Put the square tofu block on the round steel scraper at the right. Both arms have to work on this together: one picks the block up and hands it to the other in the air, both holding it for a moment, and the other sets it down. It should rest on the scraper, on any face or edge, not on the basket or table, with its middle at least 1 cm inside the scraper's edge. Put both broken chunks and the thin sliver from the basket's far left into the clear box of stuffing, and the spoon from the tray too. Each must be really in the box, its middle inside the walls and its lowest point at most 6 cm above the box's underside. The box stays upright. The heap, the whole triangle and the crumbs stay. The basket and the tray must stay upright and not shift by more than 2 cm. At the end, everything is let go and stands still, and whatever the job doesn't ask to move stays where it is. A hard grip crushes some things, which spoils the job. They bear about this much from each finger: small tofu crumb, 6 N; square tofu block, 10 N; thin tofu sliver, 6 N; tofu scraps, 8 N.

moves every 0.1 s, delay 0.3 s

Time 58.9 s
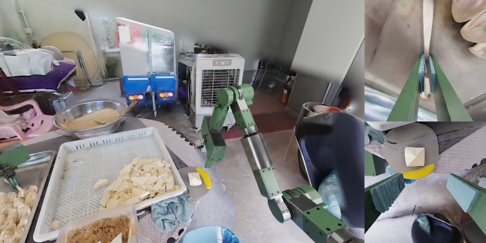C530 R526617381491598519490481598070e569603320 L339641368500600500451500413006e319567288 E500530

L533462484497490500494e504502507
L539469481496489500494
L540472480495489500494
L540470481495489500494
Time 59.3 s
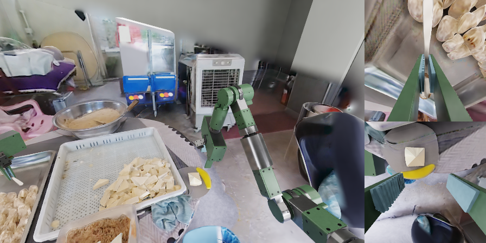C530 R526617381491598519490481598070e569603320 L345626364500600497459497409006e319565289 E500530

L541470480495489500494e511503518
L541470480496489501494e513504520
L541471480496489500494
L541471481495489500494
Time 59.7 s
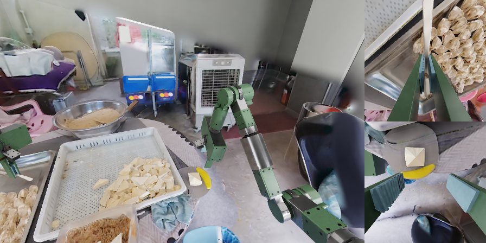C530 R526617381491598519490481598070e569603320 L362613355501599489477490403006e322564294 E500530

L541470481495488500494
L541470480496489500494
L541470480496489500494
L540470481495489500494
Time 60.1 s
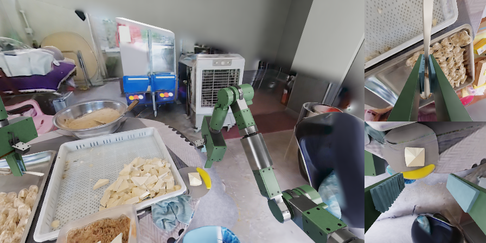C530 R526617381491598519490481598070e569603320 L380601346503598482496483402006e328563302 E500530

L541469480495489500494e522490523
L540470480496489500494e526498525
L541470480496489500494
L541471480495489500494
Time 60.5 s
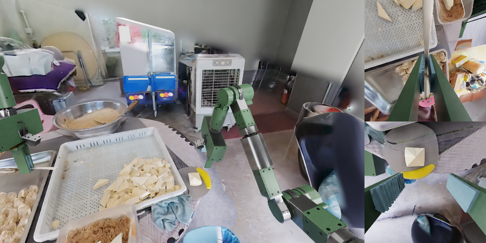C530 R526617381491598519490481598070e569603320 L397589337507597476514475404006e336558311 E500530

L535476483496492500494
L527482487497494500494
L515490493499497500494
L503497499
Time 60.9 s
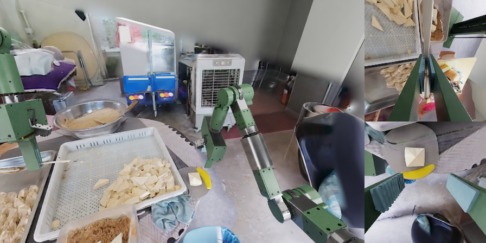C530 R526617381491598519490481598070e569603320 L414576328511595470531469410006e348559321 E500530

L500500500
hold
hold
L504507501e501503500
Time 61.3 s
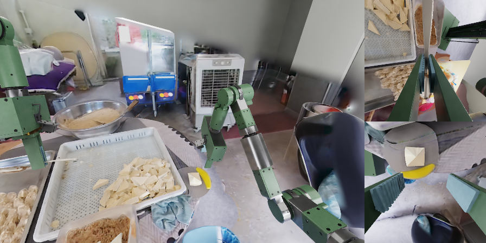C530 R526617381491598519490481598070e569603320 L419573325512594469534467412006e356561326 E500530

L517529502499497502494e503513501
L530555500499496503494e506524502
L539574495500497503494e508533502
L544586486e510539500
L543585475500501499494e510541498
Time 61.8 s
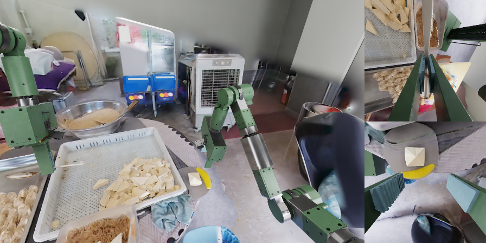C530 R526617381491598519490481598070e569603320 L424581326511595470537468413006e356565326 E500530

L538575468500503497494e509539496
L530557468499504497494e508531496
L519533478499503498494e506519497
L507513490e502507498
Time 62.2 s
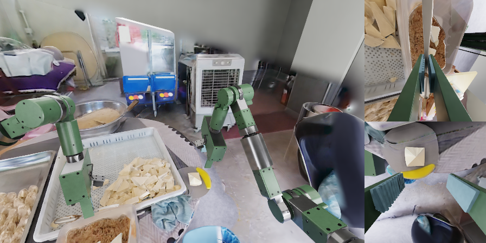C530 R526617381491598519490481598070e569603320 L442616319510595471538469413006e360579326 E500530

L501502498
hold
hold
hold
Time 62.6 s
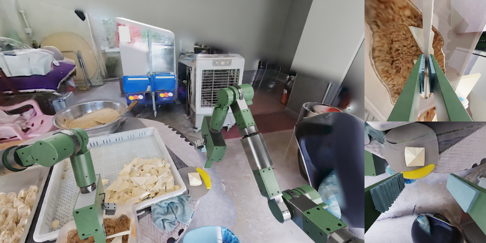C530 R526617381491598519490481598070e569603320 L448628311511595469535467412006e362587325 E500530

L501500499500500500520
L501500500500500500520
L500500500500500500510
hold
hold
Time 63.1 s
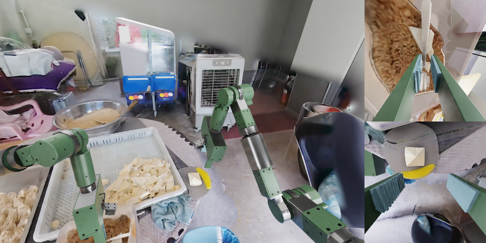C530 R526617381491598519490481598070e569603320 L448628311511595469535467412015e362587325 E500530

hold
L498486504
L496473509
L488461514e502493503
L482455516e501494502
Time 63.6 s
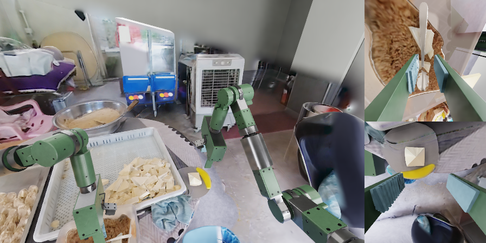C530 R526617381491598519490481598070e569603320 L448628311511595469535467412025e362587325 E500530

L477454516
L473456516
L476464514e490482498
L481471511e494488499
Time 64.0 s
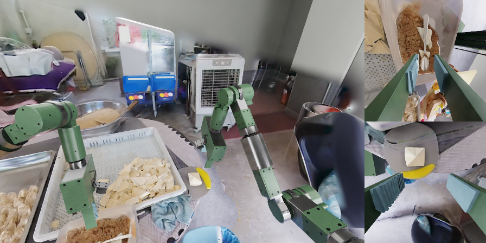C530 R526617381491598519490481598070e569603320 L443611317512594469534467412025e362581327 E500530

L491485505
L498496502
hold
hold
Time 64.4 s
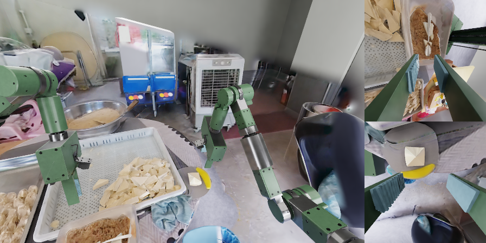C530 R526617381491598519490481598070e569603320 L434598322511594469534467412025e359573327 E500530

hold
hold
hold
hold
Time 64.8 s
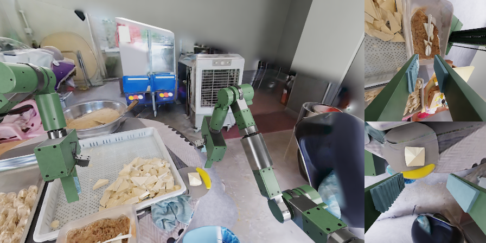C530 R526617381491598519490481598070e569603320 L434596322512595470534467412025e359573327 E500530

hold
hold
hold
hold
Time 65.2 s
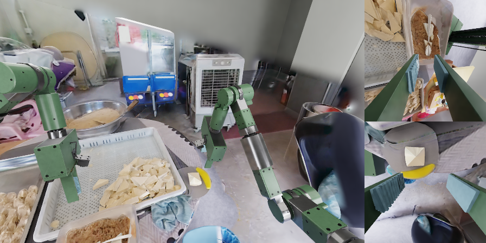C530 R526617381491598519490481598070e569603320 L434596322512595470534467412025e359573327 E500530

hold
hold
hold
